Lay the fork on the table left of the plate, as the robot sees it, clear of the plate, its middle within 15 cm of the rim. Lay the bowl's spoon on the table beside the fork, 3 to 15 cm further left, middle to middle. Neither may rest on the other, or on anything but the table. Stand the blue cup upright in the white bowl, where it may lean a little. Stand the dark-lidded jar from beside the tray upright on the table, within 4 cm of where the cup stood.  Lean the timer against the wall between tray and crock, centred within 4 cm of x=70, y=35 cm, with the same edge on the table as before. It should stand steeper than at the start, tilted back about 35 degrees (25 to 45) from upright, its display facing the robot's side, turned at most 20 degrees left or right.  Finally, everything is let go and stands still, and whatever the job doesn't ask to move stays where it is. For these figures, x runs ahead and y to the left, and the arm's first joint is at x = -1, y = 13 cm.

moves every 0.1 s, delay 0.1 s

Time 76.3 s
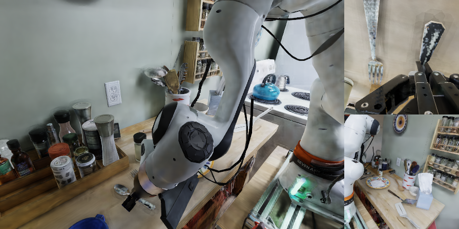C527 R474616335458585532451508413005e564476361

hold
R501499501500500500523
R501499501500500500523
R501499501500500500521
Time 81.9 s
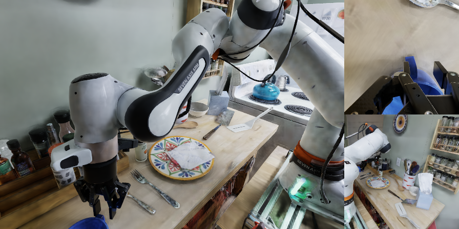C527 R460611316501599484598496482040e553500386

R493504501502502503500
R494504501502502503500
R497502500
hold
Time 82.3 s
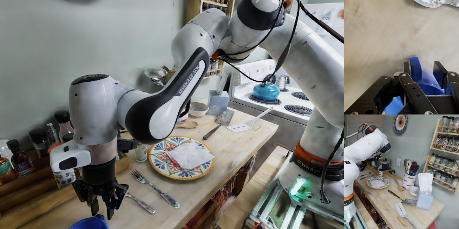C527 R458612316498599485598499481040e552500386

hold
hold
hold
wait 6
R501499501500500500460
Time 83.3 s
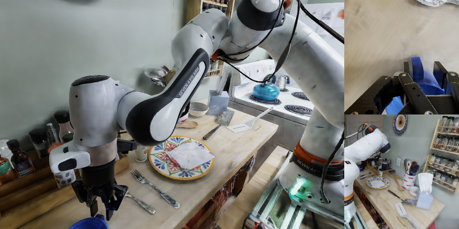C527 R458612316498599486598500480040e552500385

R501499501500500500460
R501499501500500500465
R501499501500500500475
R501499501500500500483
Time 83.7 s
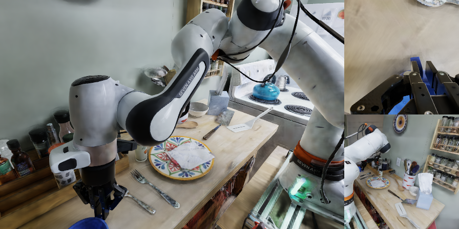C527 R458612316498599486598500480017e552500385

R501499501500500500483
R503492503500500500483
R504485504
R511468509500504500490
R519453513499508499490
R532451521499521499490
